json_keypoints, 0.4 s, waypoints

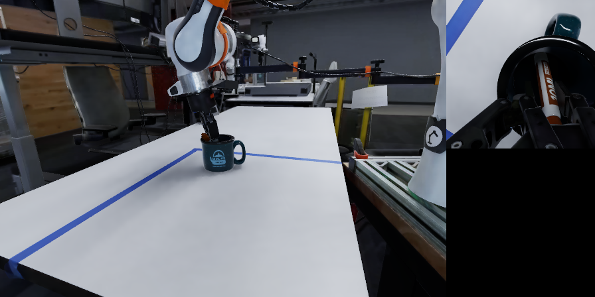R 472 -260 71, -24 -8 -97, -33 94 1, 30. Camera 371 438 275, 11 -95 -29, -99 -10 -3
{"arm": {"points": [500.0, -250.7, 187.3, 479.9, -283.5, 71.0, 463.3, -236.7, 71.3]}}

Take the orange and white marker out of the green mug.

{"arm": {"points": [497.5, -246.8, 187.0, 477.3, -279.3, 70.5, 461.4, -232.0, 70.8]}}
